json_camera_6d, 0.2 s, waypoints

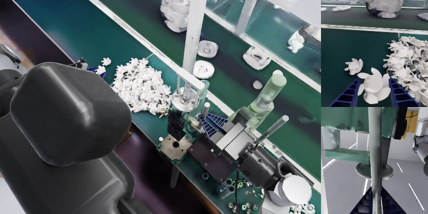R 120 25 714, -66 -65 38, -74 64 -19, 14. L -289 -179 1221, 56 -56 61, 81 52 -27, 46. Camera 1062, 0 -47 -88
{"right": {"position": [0.120, 0.025, 0.714], "rotation": [0.122, 0.410, 0.904, -0.740, 0.644, -0.192], "gripper": 0.014}, "left": {"position": [-0.289, -0.179, 1.221], "rotation": [0.162, -0.645, -0.747, 0.813, 0.516, -0.270], "gripper": 0.046}}

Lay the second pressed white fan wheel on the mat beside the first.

{"right": {"position": [0.120, 0.025, 0.714], "rotation": [0.122, 0.408, 0.905, -0.740, 0.645, -0.191], "gripper": 0.000}, "left": {"position": [-0.300, -0.187, 1.245], "rotation": [0.154, -0.650, -0.744, 0.833, 0.490, -0.255], "gripper": 0.042}}
